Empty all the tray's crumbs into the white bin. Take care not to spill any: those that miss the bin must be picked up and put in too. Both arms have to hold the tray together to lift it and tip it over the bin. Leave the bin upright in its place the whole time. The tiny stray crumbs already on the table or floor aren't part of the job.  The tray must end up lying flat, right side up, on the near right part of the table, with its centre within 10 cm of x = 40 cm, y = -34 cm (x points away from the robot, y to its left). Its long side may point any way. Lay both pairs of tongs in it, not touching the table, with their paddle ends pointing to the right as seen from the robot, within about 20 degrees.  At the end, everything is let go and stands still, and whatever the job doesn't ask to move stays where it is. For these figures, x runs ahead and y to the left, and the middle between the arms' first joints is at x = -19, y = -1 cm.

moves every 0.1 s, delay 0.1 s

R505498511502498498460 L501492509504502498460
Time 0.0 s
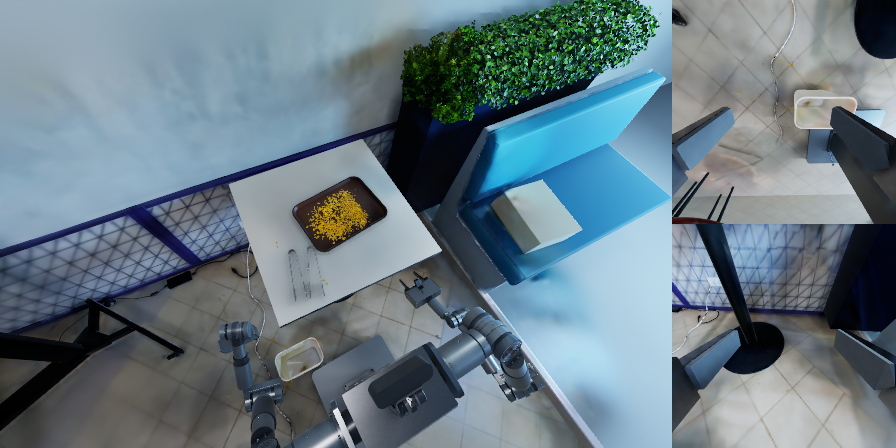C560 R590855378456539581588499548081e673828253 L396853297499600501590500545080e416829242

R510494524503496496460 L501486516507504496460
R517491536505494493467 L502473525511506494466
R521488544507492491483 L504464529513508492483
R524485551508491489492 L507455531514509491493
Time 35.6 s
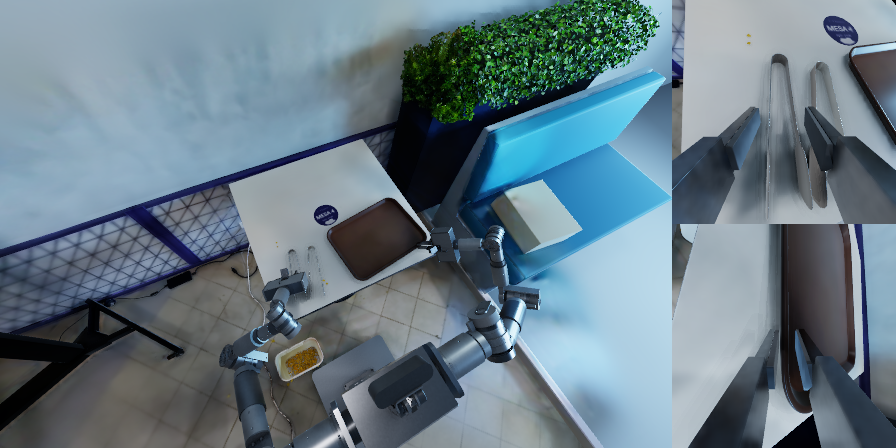C560 R593797394427562528462429560014e686810338 L453780354502574567596479520037e405781276

R503498499
R506495498499500500507
R509492496499500500508 Le509506503
R515487495500501500515 Le510508503
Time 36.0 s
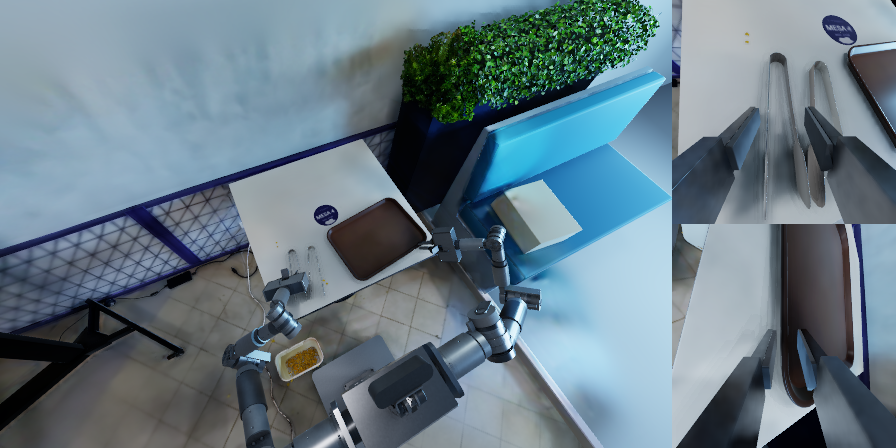C560 R594796393427562528462429560019e687810338 L453780354502574567596479520037e407783277

R520484494500501500512 L503501500
R513491496
R504498500
hold
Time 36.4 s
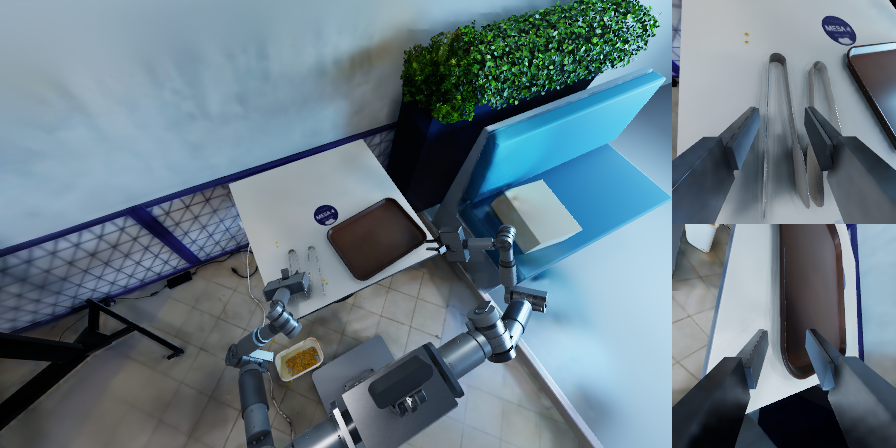C560 R599791391427562528463429560032e690807337 L454780354502574567596479520037e409785277

hold
hold
hold
hold
R509491495500503500506 L496512499500500500491
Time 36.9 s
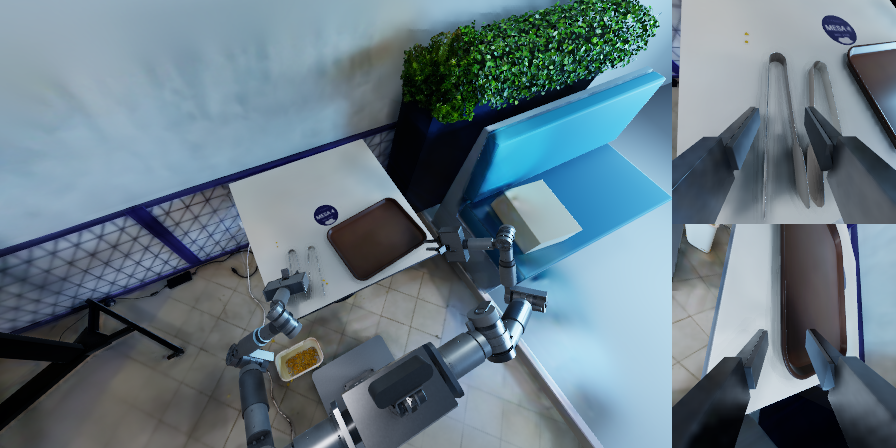C560 R599791391427562528463429560032e690806337 L454780354502574567596479520037e409786277

R518483490500506500506 L492524499500500500491
R525477487501509499500 L492534500499500500495
R528473485500510498500 L494538502
R528469486500512497500 L496532503e505526489
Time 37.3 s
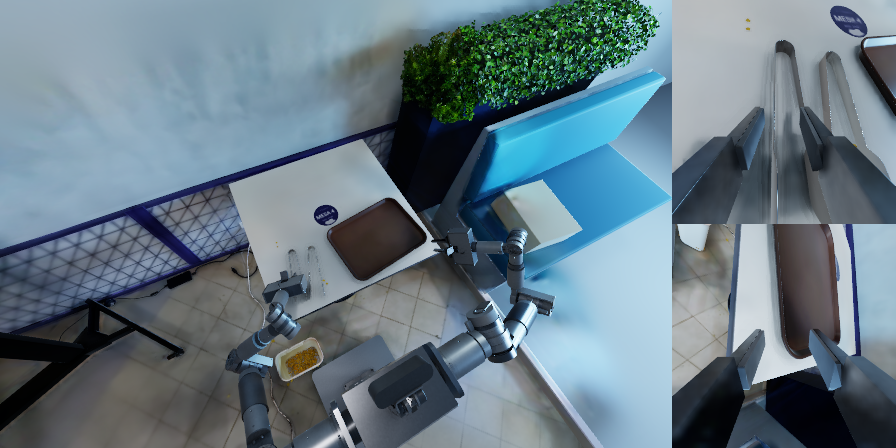C560 R607784387430563535469430564037e695801335 L451789355503574567595478520029e408792273

R527467488500513496500 L498525503e509522492
R520467492500514496500 L502514502499499500472
R515468497500516497500 L501505500500499500472
R503474505498516500500 L501500500500500500491
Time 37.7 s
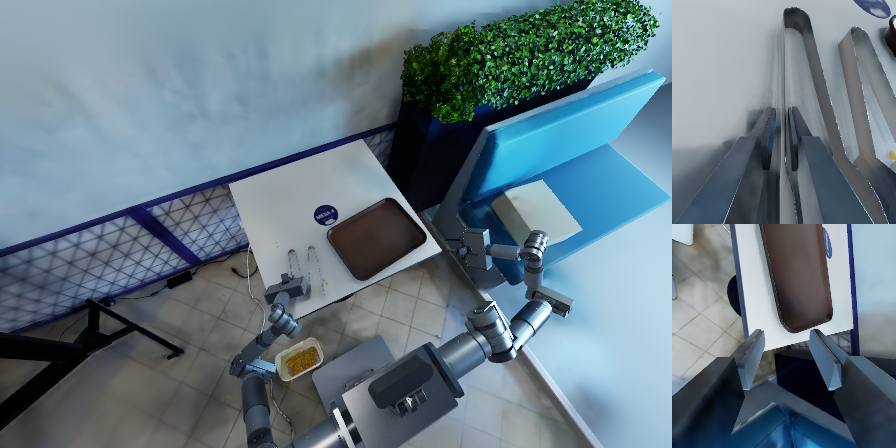C560 R616771382441566546481433572037e704785334 L450798355502575567595479521006e409800270

R492480512497515503500e532425473
R482490518497513504500 L500490500
R472499522496511505500 L500481500e507491510
R467505521496507503500e502411484 L494470504501495500499e511483516
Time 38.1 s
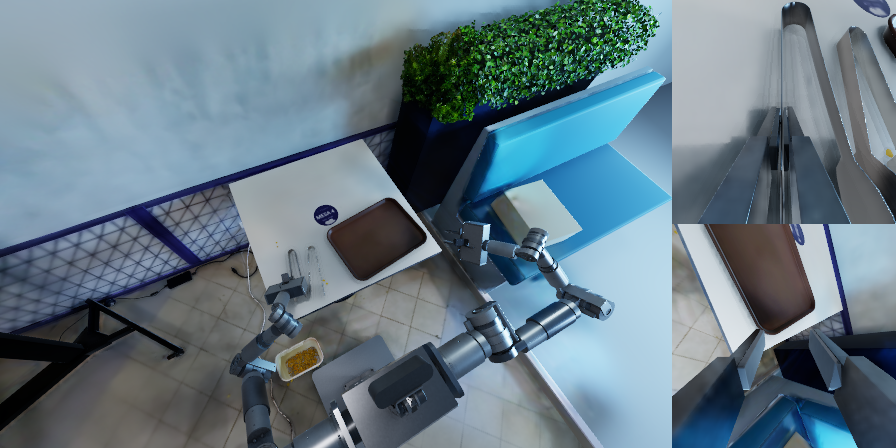C560 R609762389445562556502435576037e714757326 L451796355502575566596479521003e410798271

R465508518497505502500e490418497 L491465507501490500499
R464510515498503502500 L484473512501485500499
R462511513498501502500 L480482515501481500499
R460511510498501502500 L477492515500479500499
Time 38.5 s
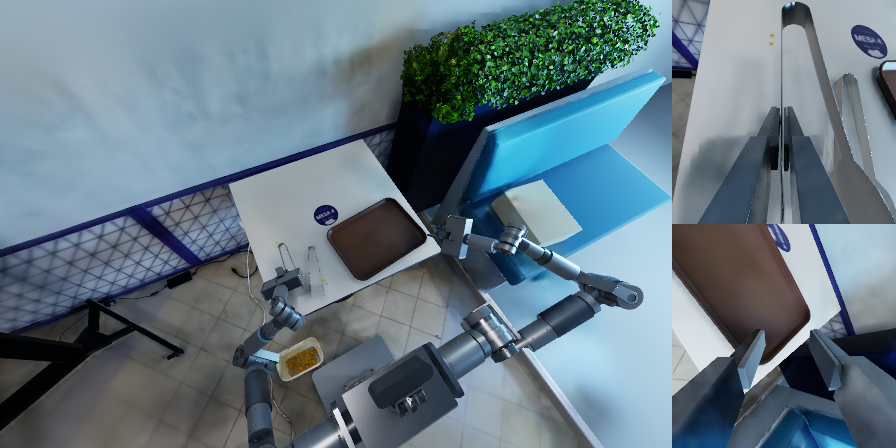C560 R594763396444560558513438577037e710727325 L445785359490574566590479538003e414790278

R458511508499500502500 L478497515500479500499
R457511504500498503500 L478504515500479500499
R457511502500497503500 L479510514500479500499
R457511499499497503500 L485522510499485500499
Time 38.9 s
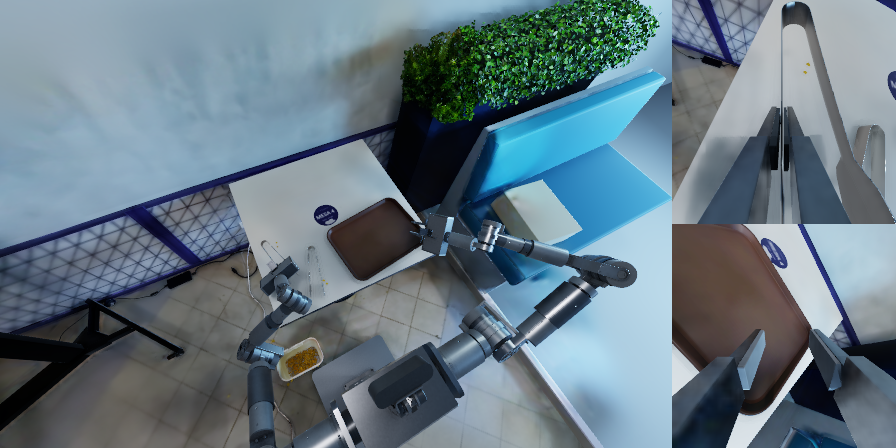C560 R576765400440556557517439577037e697709334 L434785365470575559573478565003e418787281

R456511497499496504500 L491530506499491500499
R456510495499496504500 L495528502499496500499
R456509494498497504500 L498523500
R455508491497497504500 L499512500
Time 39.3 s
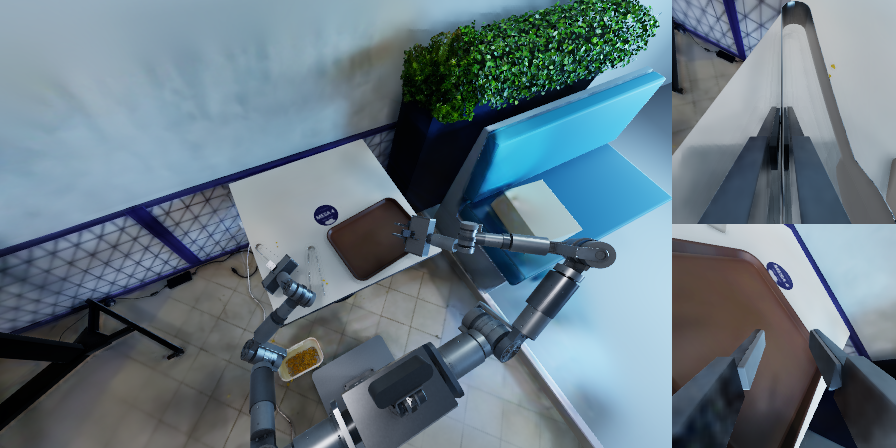C560 R558768399434552554519441579037e683702344 L431795368463575555565478573003e420790281

R456509490497497505500 L500504500
R456508489497498505500
R456508487496499505500
R461506487496500505500
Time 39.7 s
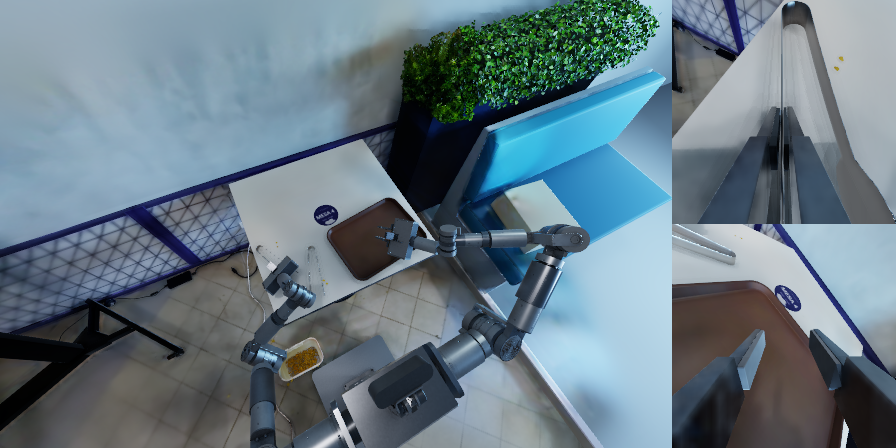C560 R540769396429548551522446582037e669702355 L431797367463575554565479573003e420792280

R467506488496500504500
R481504492
R494503496
hold
